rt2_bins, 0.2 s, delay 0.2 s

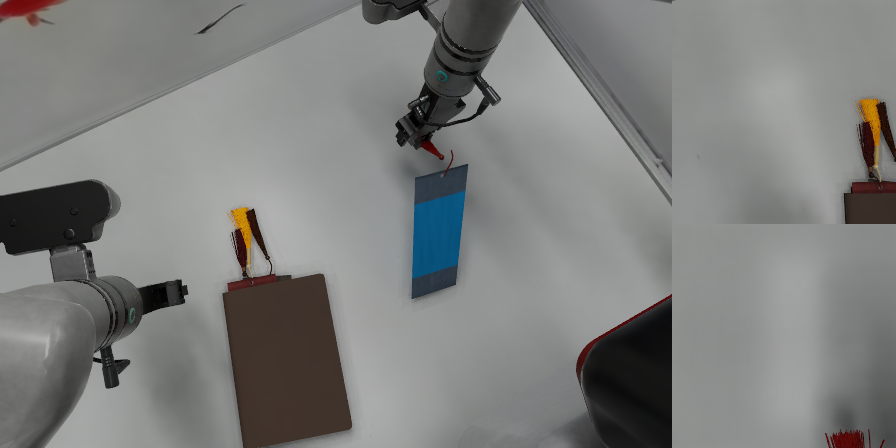R 387 -72 144, -1 10 -99, 7 -99 -10, 9. L 352 300 191, 23 -8 -97, -31 -95 0, 21. Camera 169 172 806, 24 -13 -96, -48 -88 0

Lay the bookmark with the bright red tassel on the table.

0 132 127 127 128 128 128 255 128 128 128 128 128 128 168
